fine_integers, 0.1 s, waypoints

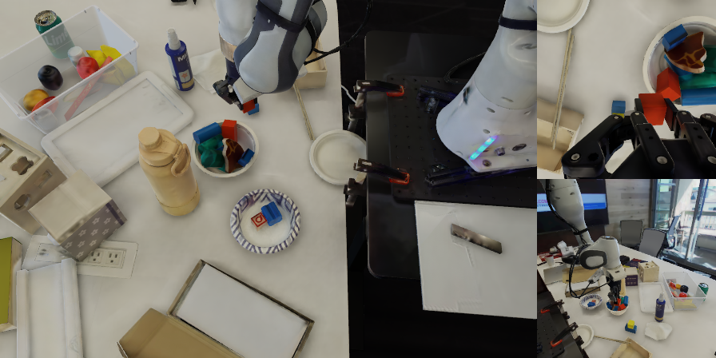R 454 -71 153, 2 -4 -100, 83 55 -1, 29. Camera 364 511 921, 3 -46 -89, -100 -8 0
45388,-7083,15265,14661,27397,-403,2918

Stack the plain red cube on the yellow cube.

46194,-14814,14275,14999,26141,-1607,3
